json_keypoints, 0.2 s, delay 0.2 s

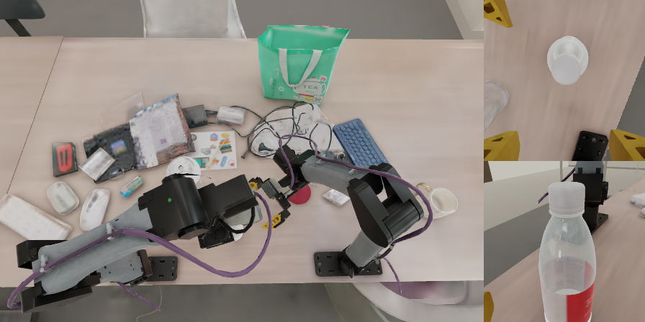R 146 -24 126, -54 84 -9, 84 54 0, 92. L 97 63 253, 7 -16 -98, -97 -24 -3, 49. Camera 4 21 850, 37 -2 -93, -3 -100 1
{"right": {"points": [210.8, -124.5, 136.8, 98.9, -54.6, 126.2, 192.9, 6.2, 125.7]}, "left": {"points": [88.6, 81.6, 371.2, 63.6, 54.4, 251.9, 130.7, 70.9, 254.1]}}

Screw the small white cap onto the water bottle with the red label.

{"right": {"points": [214.2, -125.2, 133.2, 101.8, -57.4, 114.0, 196.1, 4.7, 113.4]}, "left": {"points": [91.2, 82.4, 371.9, 65.8, 52.0, 253.4, 133.2, 70.1, 254.8]}}
